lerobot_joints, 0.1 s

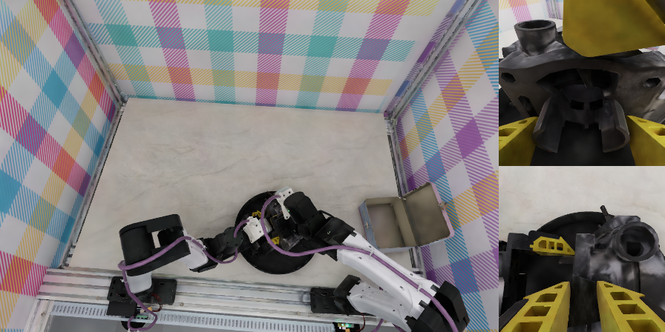R joints 46 62 42 -32 2 12, 214 -98 138, 45 41 -79, 56 -82 -10, 22. L joints -65 107 26 62 -9 -2, 201 -70 67, 53 -79 -32, -83 -55 -2, 75. Camera -90 -10 1000, 48 1 -88, 5 -100 1
{"right_j1.pos": 45.6, "right_j2.pos": 62.2, "right_j3.pos": 42.2, "right_j4.pos": -32.3, "right_j5.pos": 2.2, "right_j6.pos": 12.2, "right_grip.pos": 24, "left_j1.pos": -65.4, "left_j2.pos": 107.3, "left_j3.pos": 26.5, "left_j4.pos": 62.3, "left_j5.pos": -8.9, "left_j6.pos": -1.5, "left_grip.pos": 81}

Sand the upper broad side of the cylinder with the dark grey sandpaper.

{"right_j1.pos": 43.2, "right_j2.pos": 61.8, "right_j3.pos": 41.1, "right_j4.pos": -31.5, "right_j5.pos": 3.4, "right_j6.pos": 4.6, "right_grip.pos": 18, "left_j1.pos": -65.4, "left_j2.pos": 107.3, "left_j3.pos": 26.5, "left_j4.pos": 62.3, "left_j5.pos": -8.9, "left_j6.pos": -1.5, "left_grip.pos": 75}
